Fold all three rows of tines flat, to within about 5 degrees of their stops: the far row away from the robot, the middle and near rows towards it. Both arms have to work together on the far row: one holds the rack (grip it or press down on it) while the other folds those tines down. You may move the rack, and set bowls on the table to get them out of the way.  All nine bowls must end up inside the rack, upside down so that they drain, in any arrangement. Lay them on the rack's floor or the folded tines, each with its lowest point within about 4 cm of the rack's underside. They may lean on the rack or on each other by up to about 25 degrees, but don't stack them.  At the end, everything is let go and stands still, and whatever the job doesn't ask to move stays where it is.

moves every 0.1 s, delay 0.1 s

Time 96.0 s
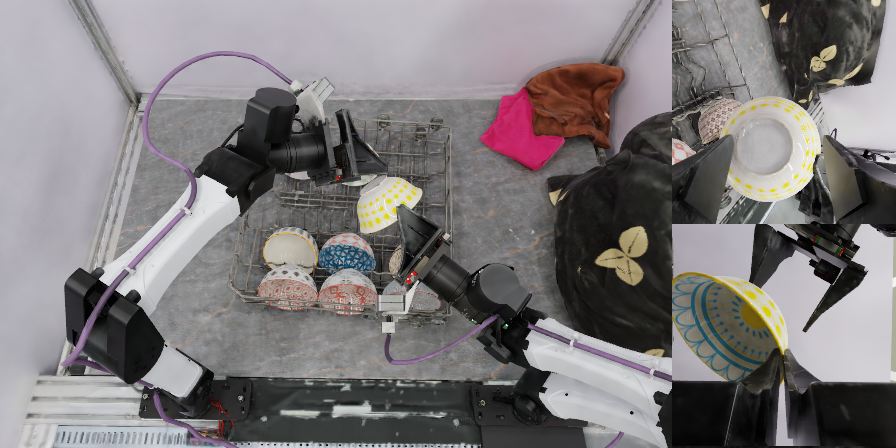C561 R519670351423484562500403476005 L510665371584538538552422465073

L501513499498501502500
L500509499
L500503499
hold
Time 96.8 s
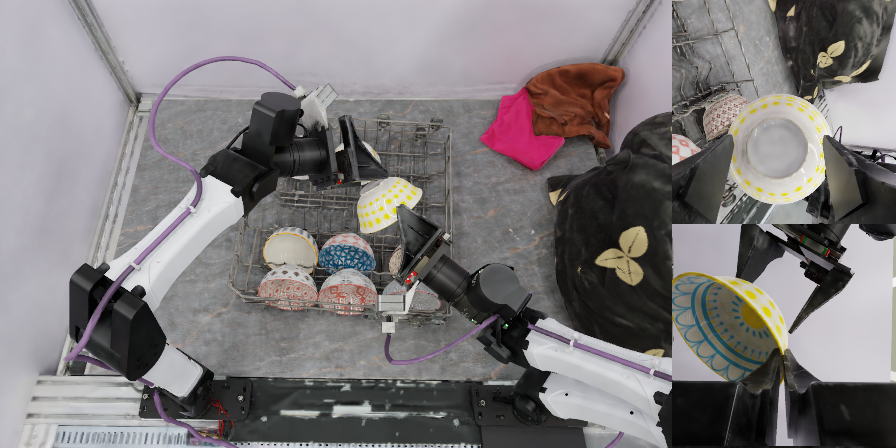C561 R519670351423484562500403476005 L511669370584541536553423466073

L500498500
L500498500
L500498500
L500498500
hold
L501500498
L502502497499500500500
L504503495
L505505493498501500500
L505506494
L503505496
L502503498
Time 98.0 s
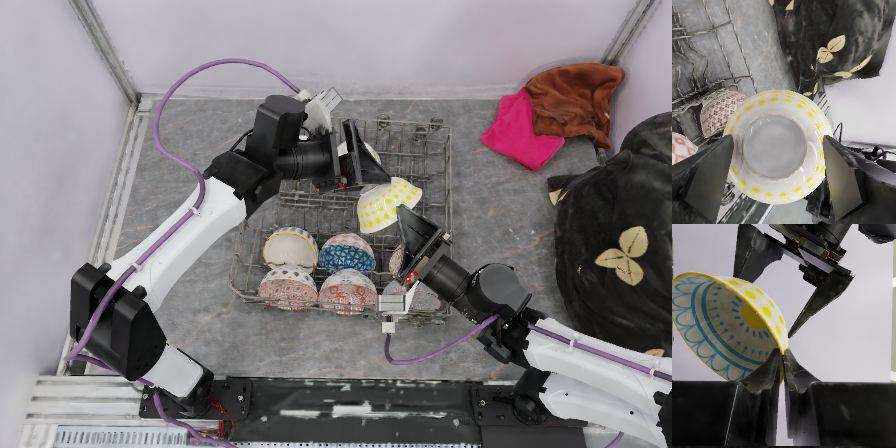C561 R519670351423484562500403476005 L512670369584542535553423465073

L501502499499500500487
L501501500499499500487
L501500500499499500490
hold
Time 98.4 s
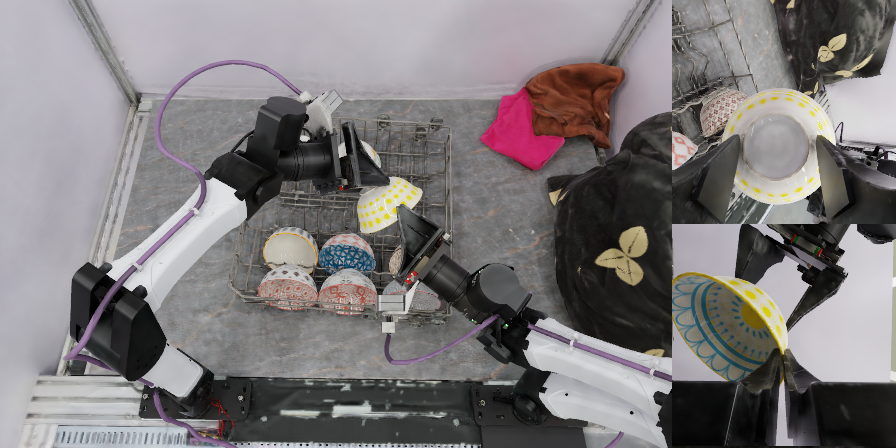C561 R519670351423484562500403475005 L512670368584542534553423465062

hold
hold
L500500500499500500489
L500500500499500500489
L501500499499500500491
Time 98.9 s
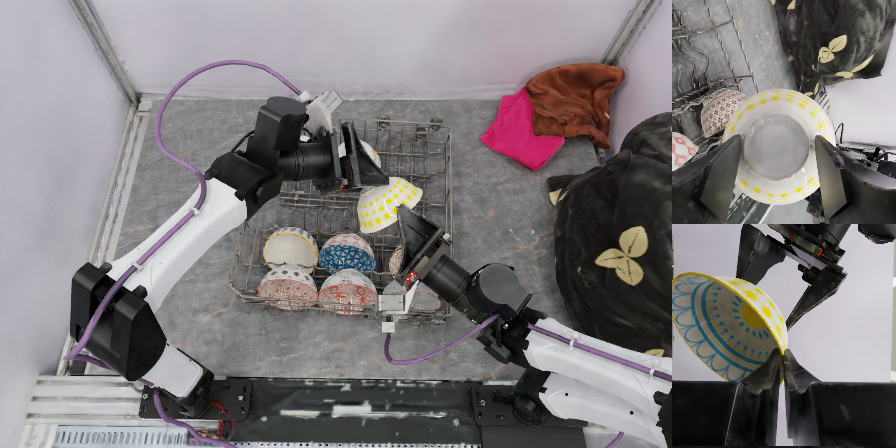C561 R519670352424484563500403476005 L512670369584542535553423466059

L501501498499501500494
L501500498499501500494
L501500498499501500494
L501500498499501500460
hold
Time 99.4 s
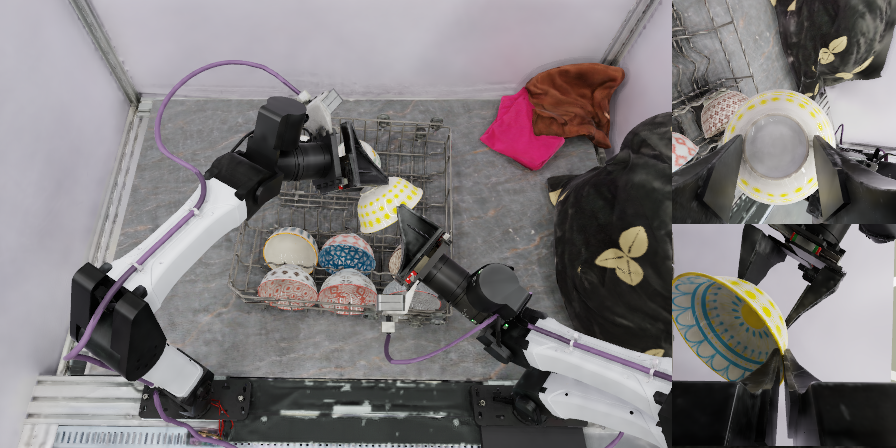C561 R519670352424484563500403476005 L512670369583542535554423466057

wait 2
L501501498
L501500498
hold
L501500498
L500501498
L500501498
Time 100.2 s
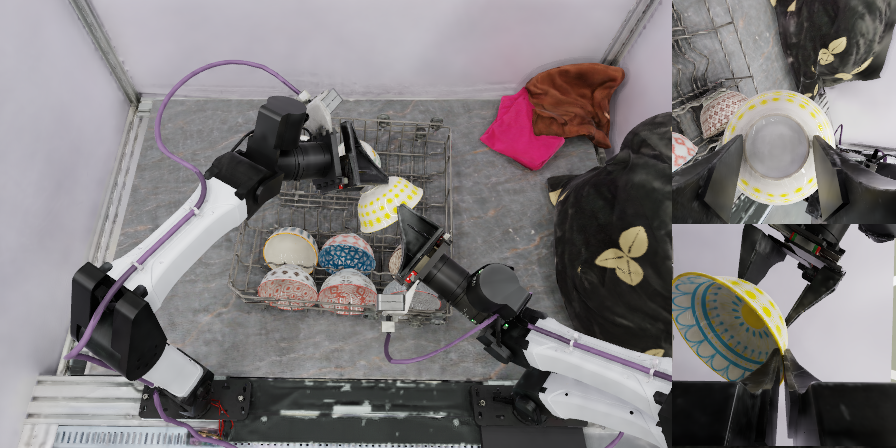C561 R520670352424484563500403476005 L512670369583542535553422467056

L500501498
L500501498
L500501498
L500501498
L500501498
L500501498
L500501498
L500501498
L500501498
L500501498
L500501498
L500501498
R500500500500500500525 L500501498
R500500500500500500525
R500500500500500500522
R501505502 L499495508504497499460
R501505503 L498494509504496499460
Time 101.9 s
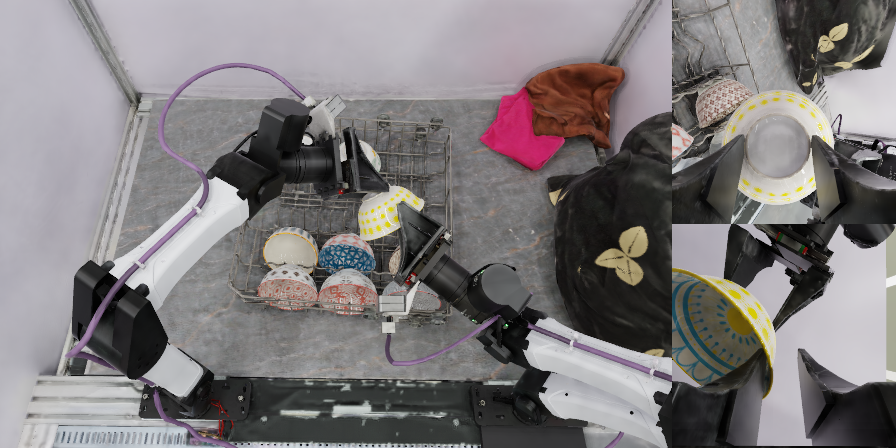C561 R519669351423482561502404474029 L513672366584545530553421468054

R502506503498502499500 L498494510505496499460
R502506503498502499500 L498494509505496499490
R502506502 L498494509504496499490
R502506501 L498494509504496499490
R511507493 L495494511504496499490
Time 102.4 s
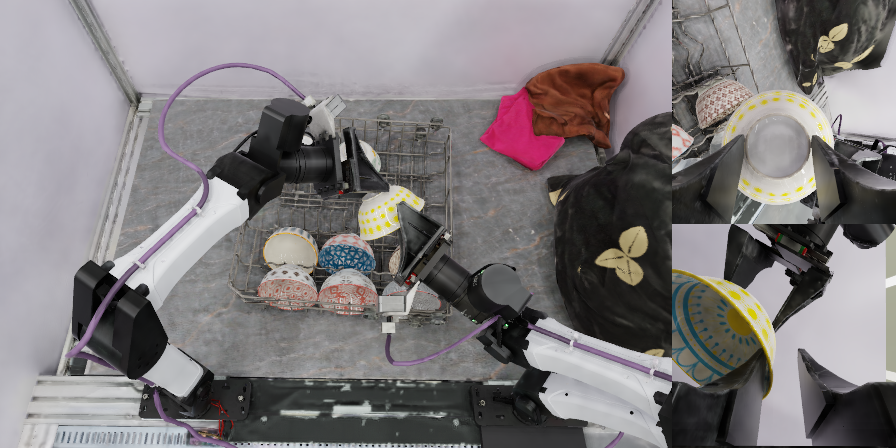C561 R519669351423482561502404474029 L513672367584544531553422467054

R520509486 L492494511503497499490
R529516482494504499500 L492498520505498502490
R533524482491507499500 L490505530507498505490
R525530491485511498500 L496513541511497510490
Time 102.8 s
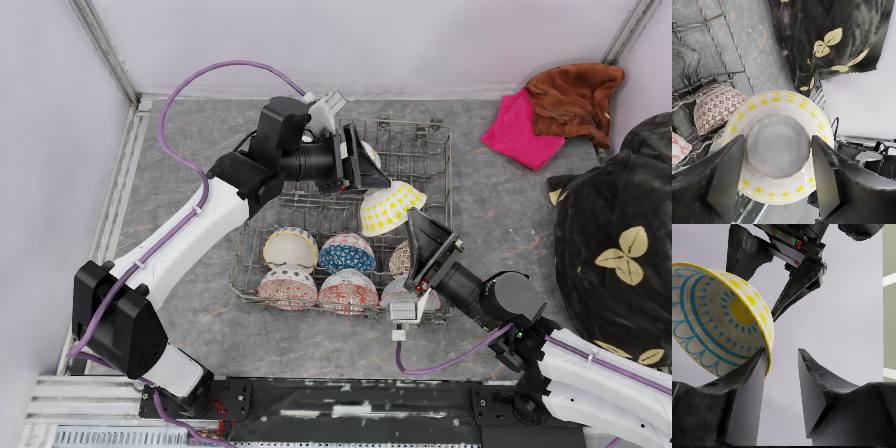C561 R524667347423481561503404474029 L513670368585541532551422464054

R516537500481513497500 L503521549513496514490
R508551508476513494500 L511519542514498514490
R507557513473515491500 L514515539516499514490
R510548512475516494500 L517511536517500513490
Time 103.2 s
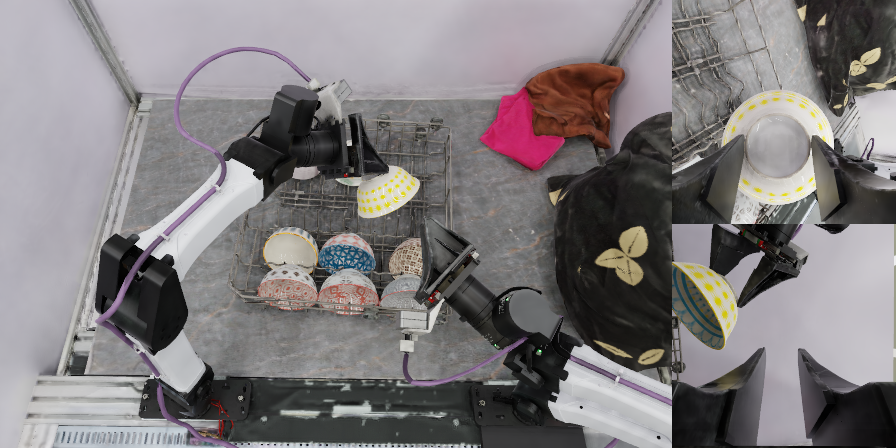C561 R529669343429484569505402482029 L514679382578548540562433459054

R510538509477515496500 L518508535517500513490
R511535508478516497500 L519510538517500513490
R512536508478516497500 L518511540518500513490
R512536506479515497500 L517509539518499512490
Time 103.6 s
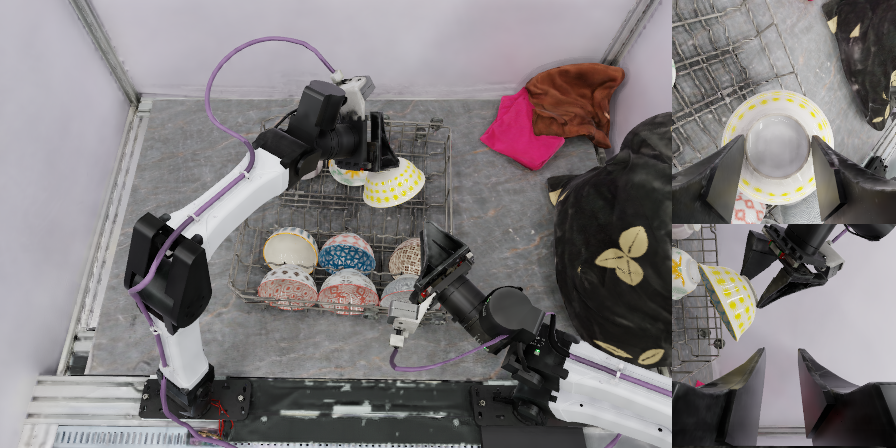C561 R530676345437498578503400500029 L520685391572552546570448450054

R512536506478515497500 L518509540518499513490
R512536504478516497500 L519507542519499513490
R512534503479515498500 L520503542520500511490
R512535502479515498500 L518506541519500512490
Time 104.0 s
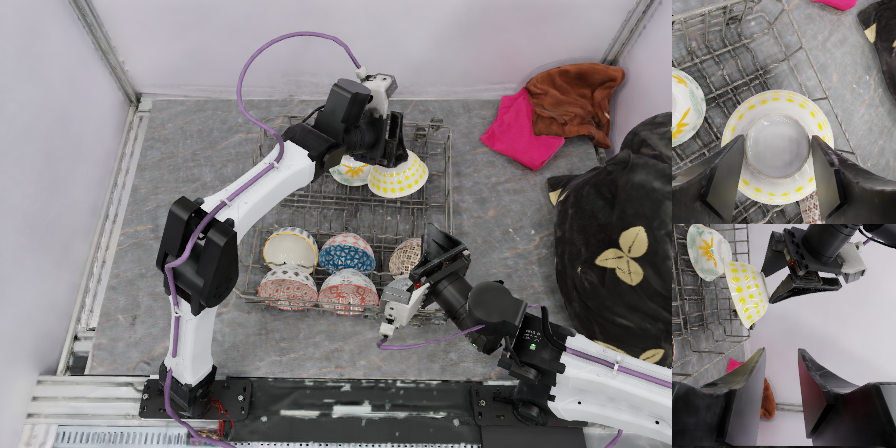C561 R532681347447512584504401517029 L526693401565555553575465444054

R514535502479515497500 L517509541519499512490
R514533501480515497500 L518508542519499511490
R514534501479515497500 L516514536517499509490
R515537501479516497500 L514519530515499508490
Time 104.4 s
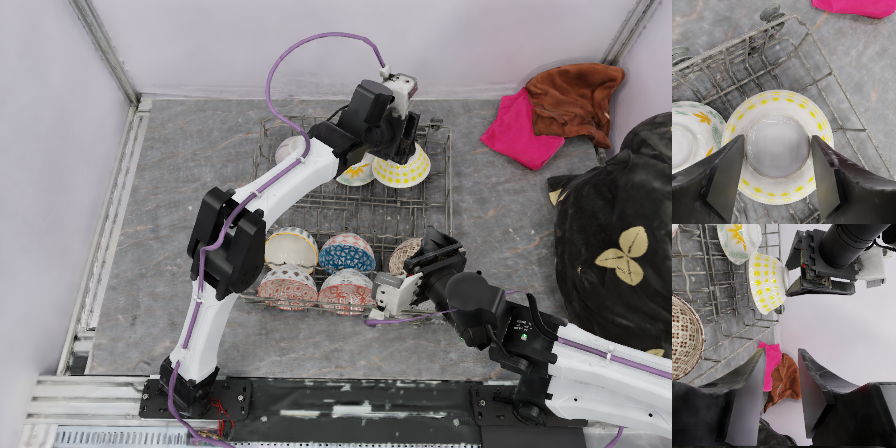C561 R532687348456526586507406533029 L531701411558555560578483440054

R516537501480515497500 L510516524513499505490
R515538502483514497500 L508504519511499502490
R515537504485513497500 L507491515509500499490
R513536505487512497500 L505484511508500498490
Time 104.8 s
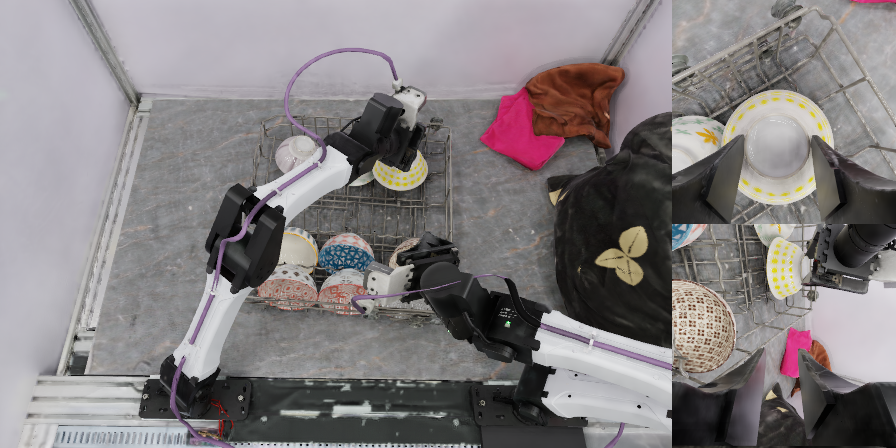C561 R533695348465541584510412547029 L533711416554555564579493439054

R510532504489510498500 L505485508507500498490
R508526502491508499500 L504487507505500498490
R507521501493506499500 L504489506504499498490
R506517500494505499500 L503490505503500498490
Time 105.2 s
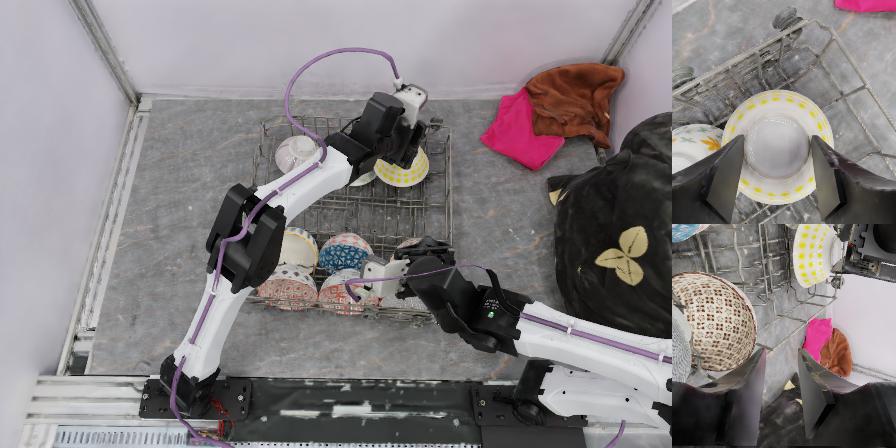C561 R534702350472548583513416553029 L533710417554553565579495438054

R506516501494504499500 L503491505503499498490
R505516501494504499500 L503491504503500498490
R505517501494504499500 L503491505503499498490
R504516501495504499500 L503491504503500499490
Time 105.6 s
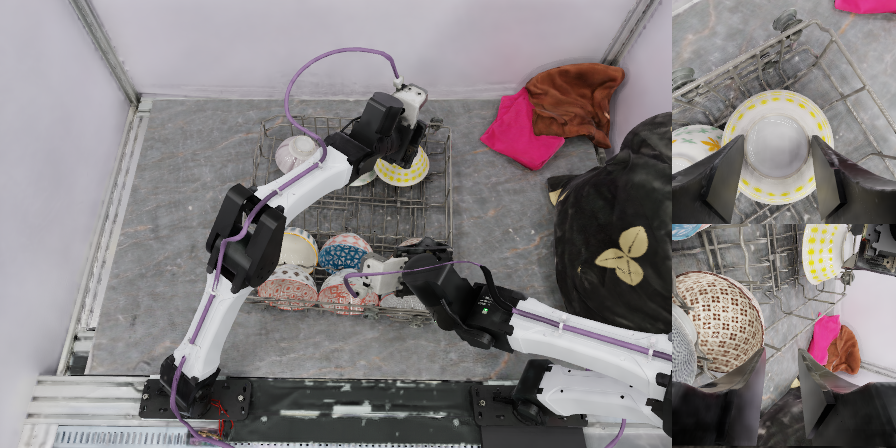C561 R535705351474551582514418556029 L534709417554552565579495439054

R504513500496503500500 L503493503
R504510499497502500500 L502494502
R504507499497502500500 L503494502
R504507499497502500500 L502495502
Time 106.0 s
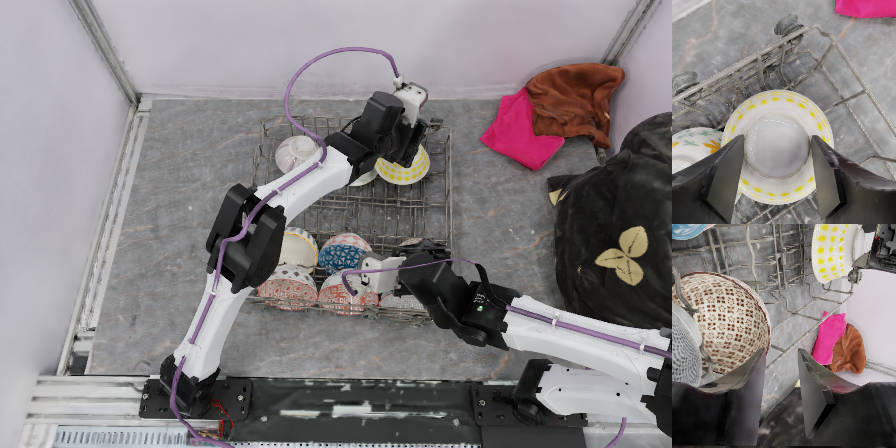C561 R534707351475553581514419557029 L534708418554551566579496439054

R505507498497502500500 L502496501
R505507498497502499500
R505507498498502499500 L500502499
R504507498 L500503499
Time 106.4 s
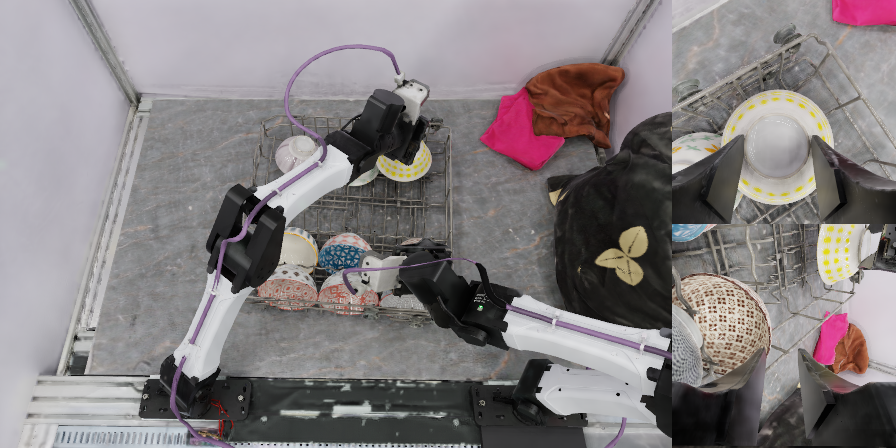C561 R534707351475553581516420557029 L534707418555550567579496438054

R504506498 L499502500
R504506498 L499502500
R504504499
R503503499
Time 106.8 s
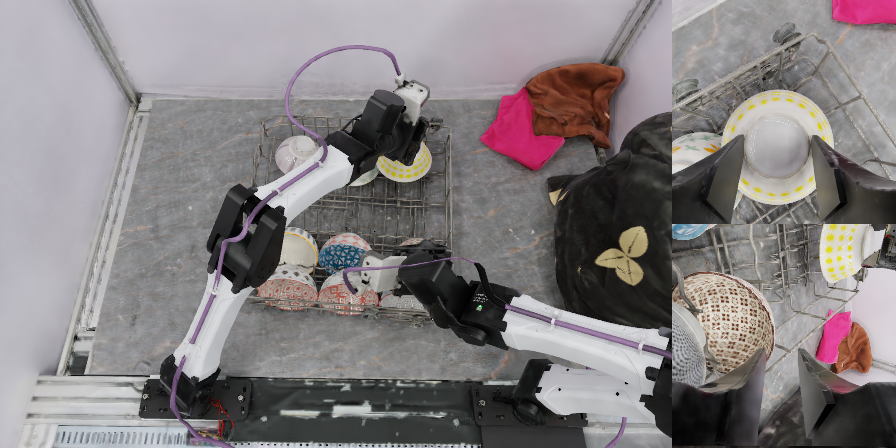C561 R535708351476554581516420558029 L535707418555550567579496438054

R503502499
R502502500
R502502500
R502502500
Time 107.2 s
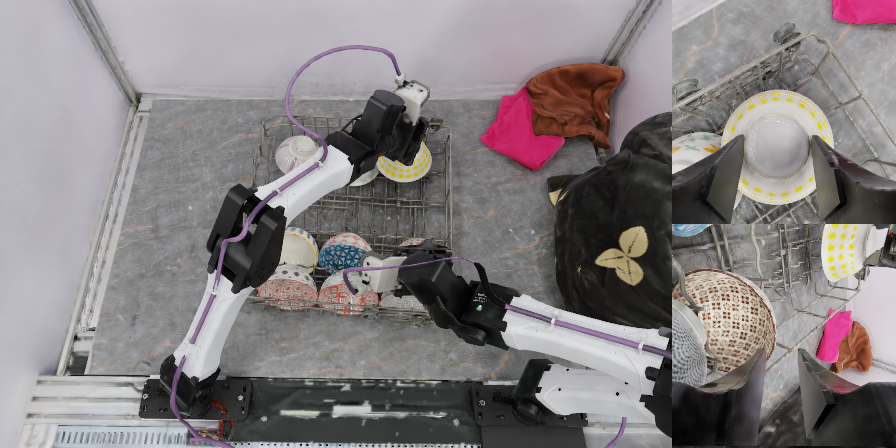C561 R535708351476554580516420558029 L535707418555550567579496438054

R501502500
R501501500
R501502500
hold
R501502500
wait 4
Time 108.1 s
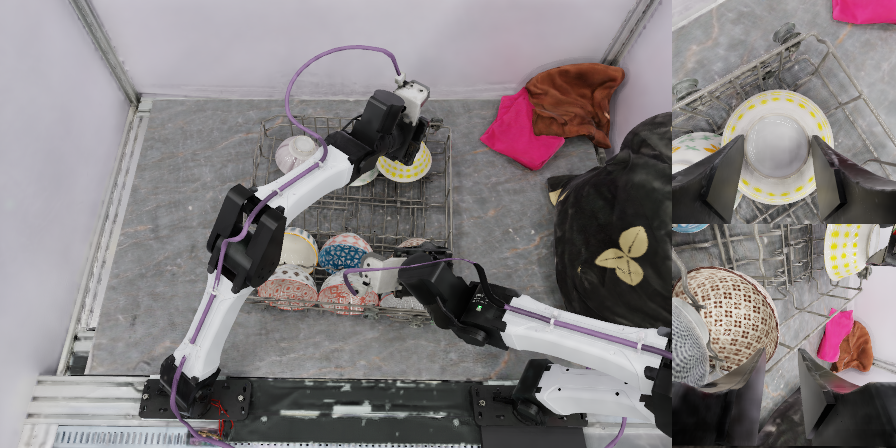C561 R535709350477555580515421559029 L534707418555550567579496438054

R500501501498501499500 L499511502499500499490
R500504502496502498500 L499521504
R500507505495503497500 L499530508
R499506508495503497500 L501538511
R496505514495504497500 L499539510
R493504519495505497500 L498534509
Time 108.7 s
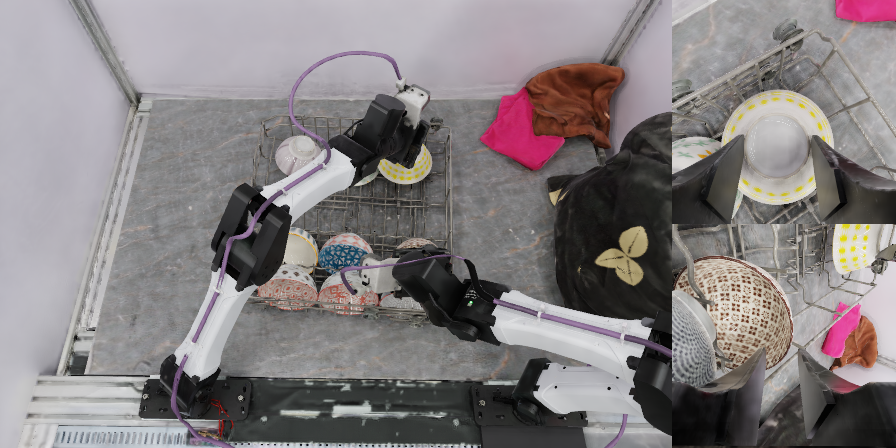C561 R537714352483560578512422562029 L536713420555550567579496438054

R491506521495505497500 L497520506
R491507520495505497500 L497510505
R492502513496503499500 L496507504500500498520
R492497509498502501500 L496508503499500499520
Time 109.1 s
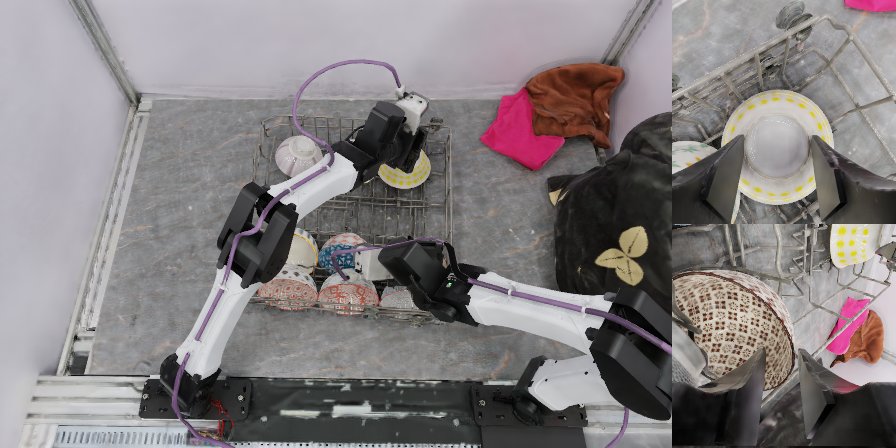C561 R537719357492565576510425566029 L536718421555551567579496438054

R493492505499501503471 L496506502499500499519
R493491503500500503471 L495506499
R494491502501500503482 L495493498497500500500
R496496498500499500500 L494479497496500500500
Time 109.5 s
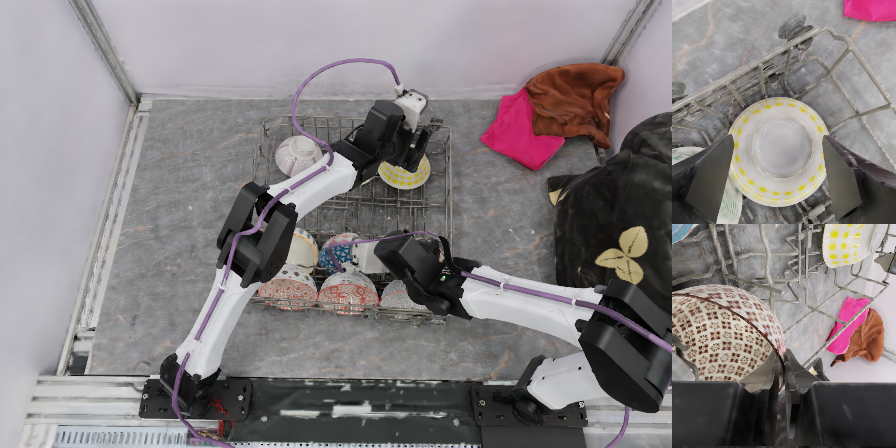C561 R536718359493564576512425565006 L536716422556548568579496439073

R496496498 L494477497496500500500
R497495498503499500500 L487472490491500499500
R498493498505500500496 L480472482485500497500
R498493497506500500496 L477474479484500497500
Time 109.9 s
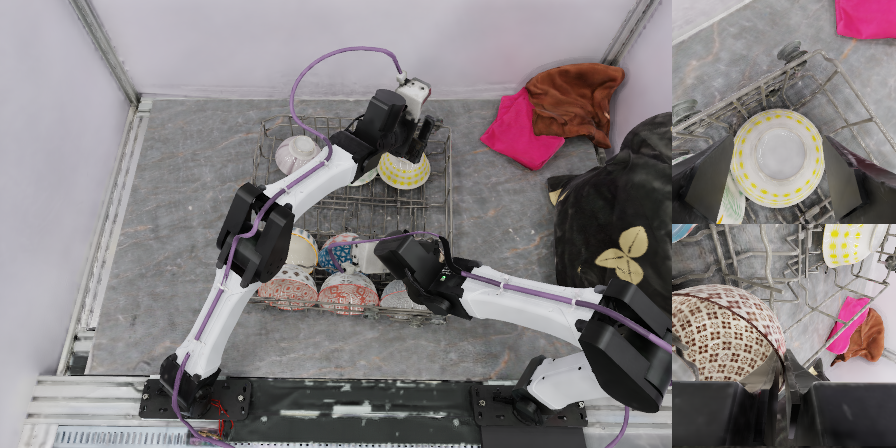C561 R536718359493564576512425565006 L537710423556548567579495438073

R498490495511500499496 L474463475481499493500
R498487494515500499496 L473458471480499491500
R499486494516500500496 L476463470479500491500
R500481494518500501496 L474465467477500490500
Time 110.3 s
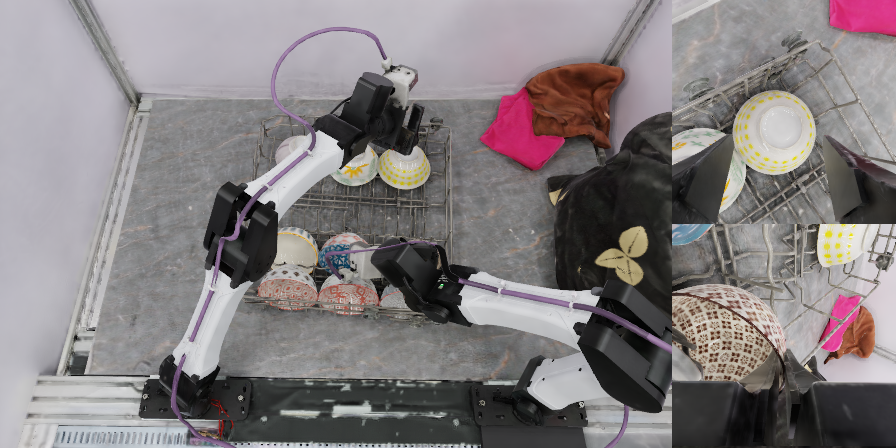C561 R536718358494560580509421560006 L530701420558553562579483441073

R501475494519501501496 L474468465475500490500
R501473496519501501496 L476475464475500491500
R501465497521502500496 L473470460473500490500
R502459498523502501496 L470464456471500488500
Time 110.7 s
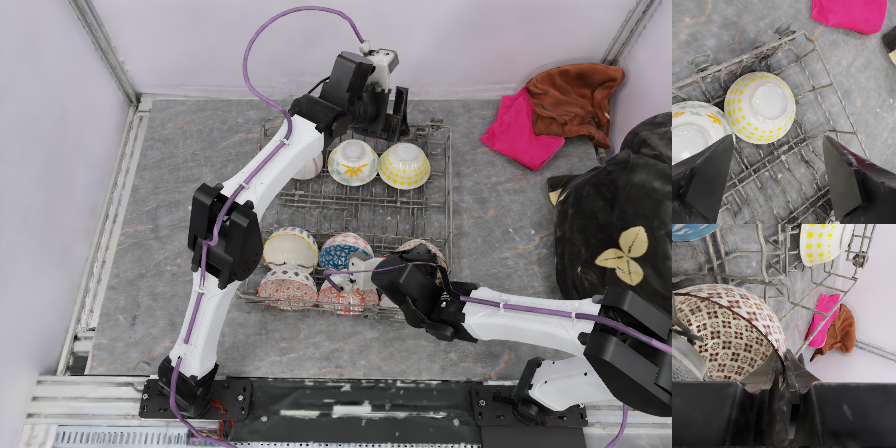C561 R535715355493550586507414551006 L524691415562557554577467446073

R502448501522503501496 L469461448468500487500
R503439504519503503496 L469460442466499486500
R503433505516503504496 L474466436467500486500
R501431504513501504496 L479472433467501487500
